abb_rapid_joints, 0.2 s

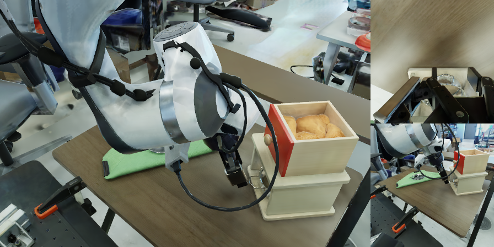R joints 8 34 -17 -125 -42 176 74, 605 -79 58, 29 -23 -93, 61 79 -1, 52. Camera 217 -325 557, 53 56 -63, 73 -69 0
MoveAbsJ [7.6,33.5,-17.3,-125.1,-42.3,175.5,73.9], vmax, fine, tool0;
g_MoveTo 51.9;

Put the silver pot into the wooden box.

MoveAbsJ [12.0,24.6,-20.1,-132.8,-43.9,173.2,76.5], vmax, fine, tool0;
g_MoveTo 52.0;
